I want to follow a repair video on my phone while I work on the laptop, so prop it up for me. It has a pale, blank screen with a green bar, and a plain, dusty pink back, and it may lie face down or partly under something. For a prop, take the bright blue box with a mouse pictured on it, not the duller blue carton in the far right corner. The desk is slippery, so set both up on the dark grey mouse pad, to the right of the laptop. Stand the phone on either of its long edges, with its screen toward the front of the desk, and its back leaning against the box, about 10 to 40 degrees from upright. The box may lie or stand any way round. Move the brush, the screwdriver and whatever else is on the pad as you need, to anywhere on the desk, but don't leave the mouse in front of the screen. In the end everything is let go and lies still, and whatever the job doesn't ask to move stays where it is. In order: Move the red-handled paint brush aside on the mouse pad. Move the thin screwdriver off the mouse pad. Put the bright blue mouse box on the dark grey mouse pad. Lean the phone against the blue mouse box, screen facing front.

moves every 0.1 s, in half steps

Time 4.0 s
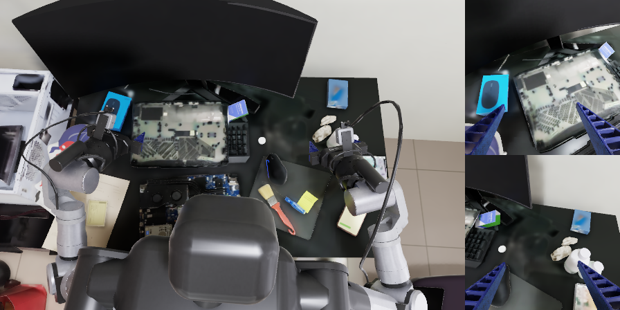C571 R577747348483558580598500521104e599720232 L422749360528559576593501464103e400735250

R491510487494498498460
R482518475490496497460
R473530460484494493462
R467536450479494491482
R463538448479492491493
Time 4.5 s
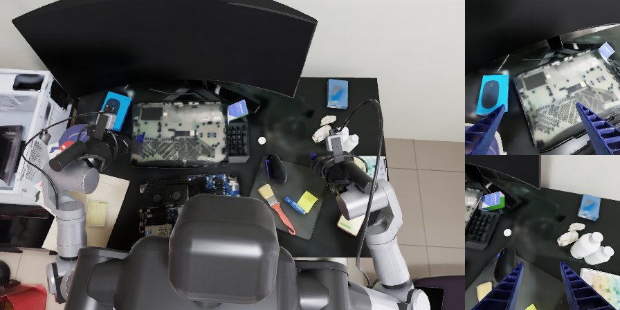C571 R572753341483567572597499524054e599719231 L422749360528559576593501464103e400735250

R463538448479490491500
R465538448479492491500
R465536448479492491500
R463536448479492491500
R465536448479492489500
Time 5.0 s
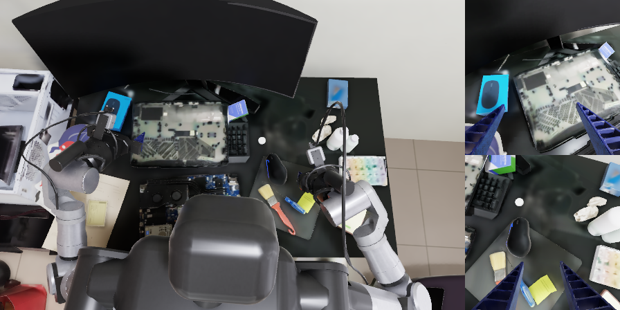C571 R562764326484582555595497531053e600718234 L422749360528559576593501464103e400735250

R463536448479490491500
R463536450479490491500
R465536450479492491500
R463536448479492491500
R465538448479492491500
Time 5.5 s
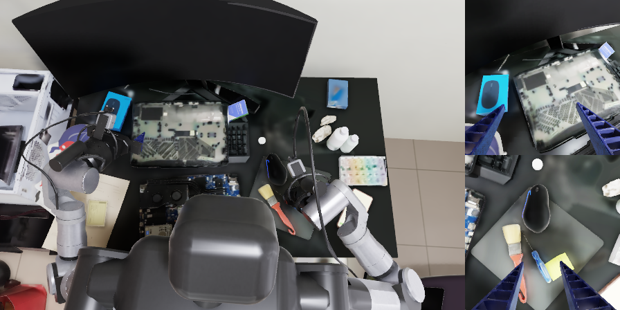C571 R554773313488592538592496539053e598720240 L422749360528559576593501464103e400735250

R465538450479492491500
R467544454479492491500e496502538
R469548460480492493500e499496540
R486532475488494495500
R491530481488496495500
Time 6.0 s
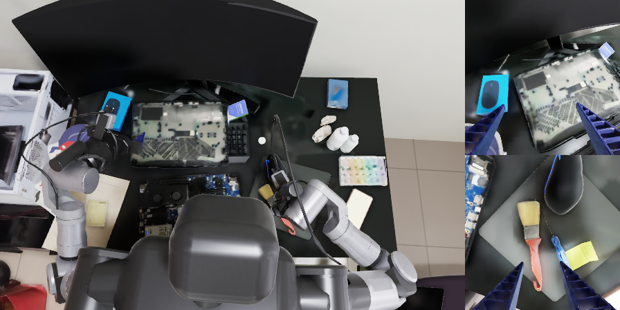C571 R547782304491597523589497545053e597722247 L422749360528559576593501464103e400735250

R491534483486496495500
R489536485486496495500e498494534
R495520492492498497500e510482529
R500516496492496495500
R498520494490496495500
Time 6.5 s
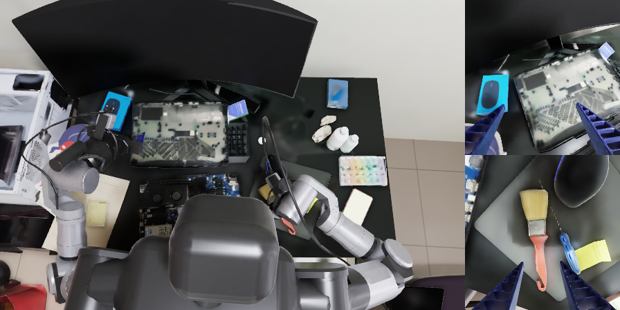C571 R546789301495599513588498547053e595721254 L422749360528559576593501464103e400735250

R498520494488496495500
R500514496492496497500e504484532
R500512498492496497500e506478536
R504512500492496495500
R500514500490498495500
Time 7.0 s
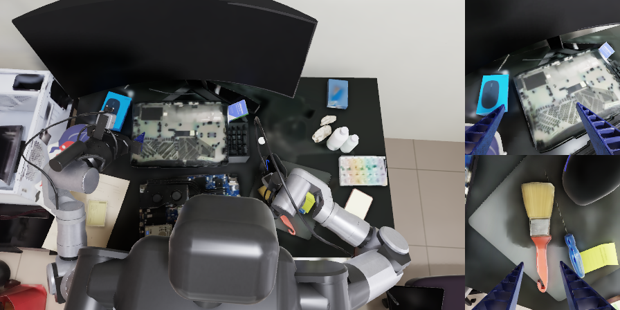C571 R545793300499600504586499550053e594720261 L422749360528559576593501464103e400735250

R500514498490496497500
R502510498492498497500e502482528
R502504498e507480522
R504500502
hold
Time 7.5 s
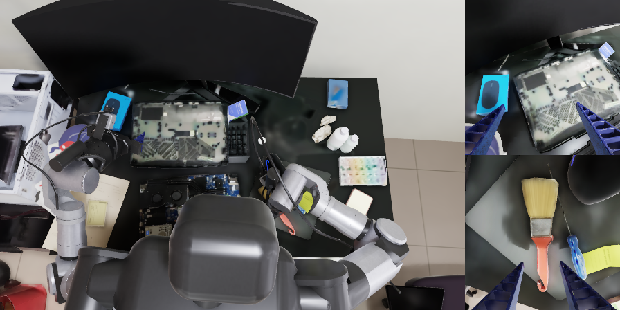C571 R545794299500600500586500551053e593718265 L422749360528559576593501464103e400735250

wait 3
R500506500
R500510500
R500512502
R500514500e505490508
R500514500e507488508
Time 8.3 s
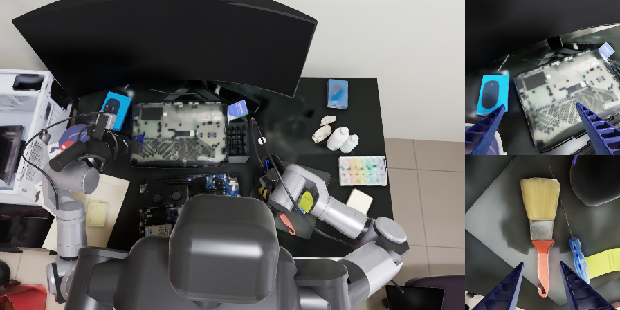C571 R545797299500600500586500551053e593718265 L422749360528559576593501464103e400735250

R502512500
R500512500
R500514500
R500512498
R500512498
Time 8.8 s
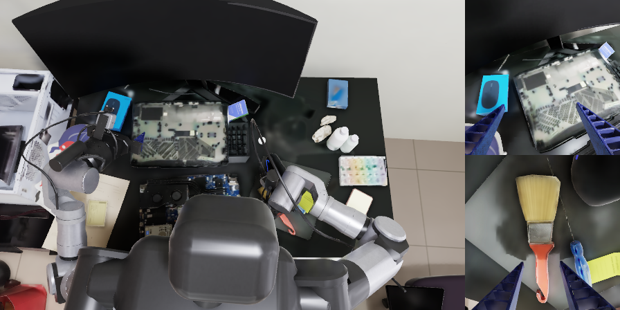C571 R545800300500600500586500551053e593717266 L422749360528559576593501464103e400735250

R498510500e502494504
R500508500e502494506
R502506500
R500508500
R500506500
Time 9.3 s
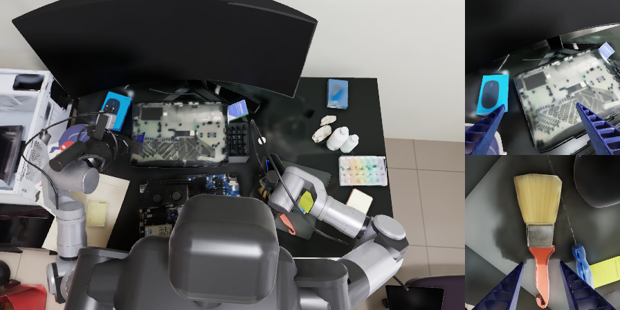C571 R545802300501600499586500551053e593717266 L422749360528559576593501464103e400735250

R500502500
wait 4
R500500500
R500498500
R500498500500500500460
R500498500500500500460
R502498500500500500460
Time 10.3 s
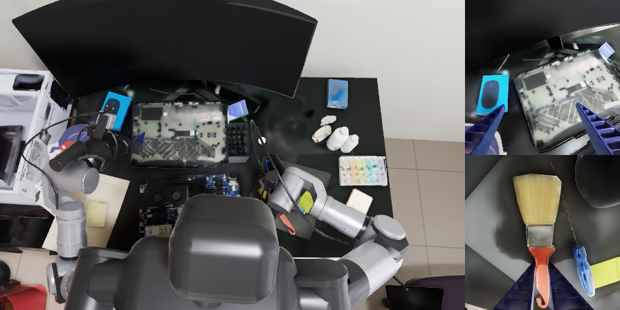C571 R545802299500600499586500551020e593717267 L422749360528559576593501464103e400735250

R502500500500500500480
R502500500500500500481
R500498500500500500481
R500498500500500500481
R500470500
R500440500
R498426506
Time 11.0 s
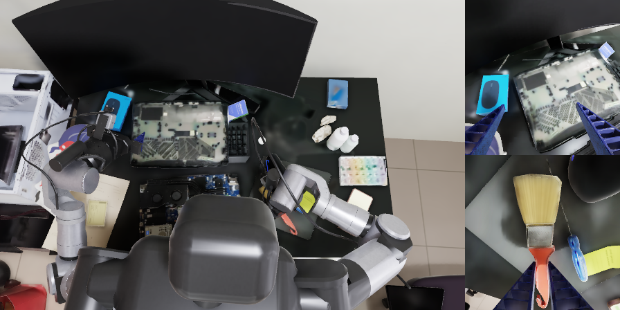C571 R546794299501600499586500551020e595715267 L422749360528559576593501464103e400735250

R496426504
R496456504e509472519
R498486504e505482514
hold
hold
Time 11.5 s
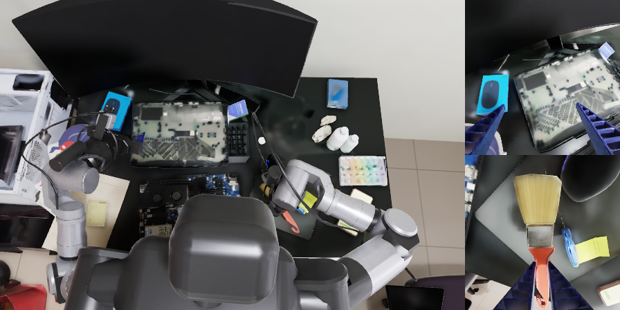C571 R546787300500600499586500551020e597710270 L422749360528559576593501464103e400735250

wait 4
R511496511
R524492523500498500490
R539492544500496498490
R544492553500494500490
R544494561502496500490e507468518
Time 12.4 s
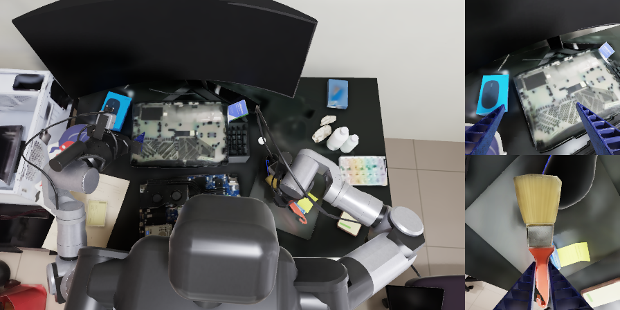C571 R552785306500600499584501555020e598706271 L422749360528559576593501464103e400735250

R542496561502496498490e501472522
R538500564500496498490
R534502564500496500490
R532502564500496500490
R532502564500496500490
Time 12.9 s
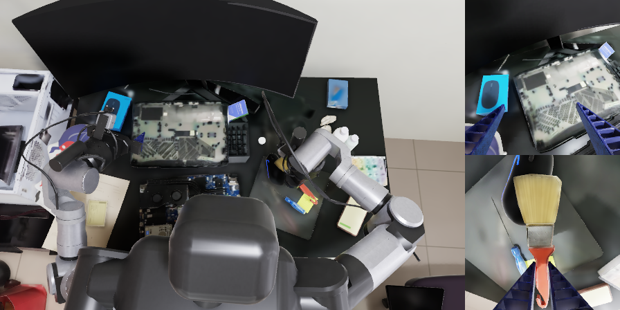C571 R562785324501600499581500559020e596702277 L422749360528559576593501464103e400735250

R532502566500496500490
R534504564500496500490
R532516560502496500490
R528528554
R518522531
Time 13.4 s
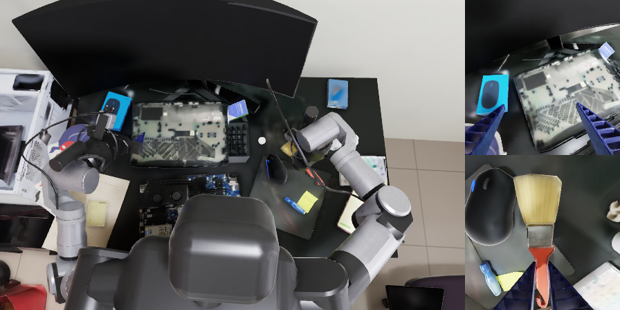C571 R569789338500600500578500562020e590703284 L422749360528559576593501464103e400735250

R513526517
R509534515
R509536511
R507518508
R504516504
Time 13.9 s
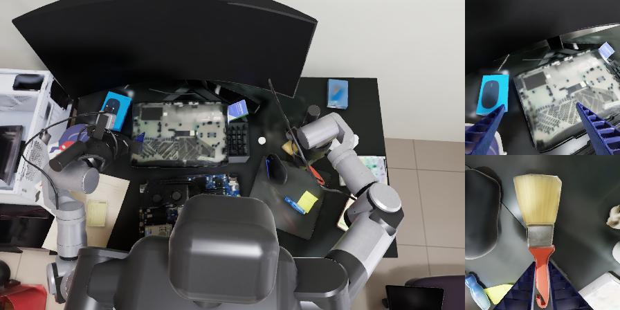C571 R570795341500600500579500562020e587705285 L422749360528559576593501464103e400735250

R502520504
R502522500
R502516498
R502514498
R502514500
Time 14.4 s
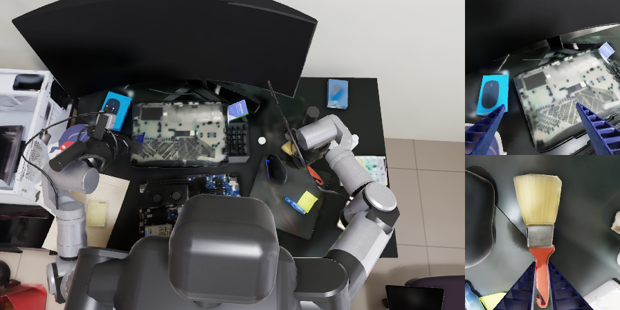C571 R570799342500600500579500562020e585707286 L422749360528559576593501464103e400735250

R502516498
R502516498
R502512498
R502506498498498500523
R502502498498498500523
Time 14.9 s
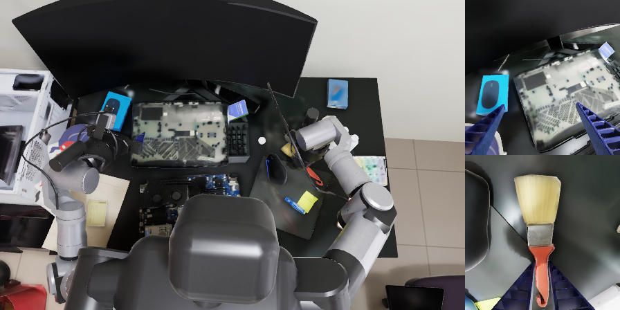C571 R571801342500600500578500562031e584708286 L422749360528559576593501464103e400735250

R500502498500500500519
hold
hold
hold
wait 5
R500472500500498500500
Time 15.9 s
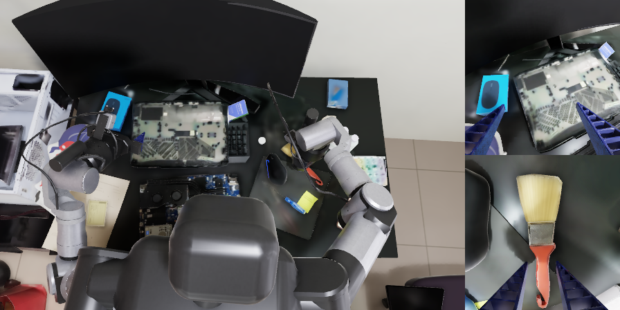C571 R571801341500600500578500563042e585707286 L422749360528559576593501464103e400735250

R500446500
R491442485500494500500
R480452467500492500505
R474476446500490502500
R474492440500490502500
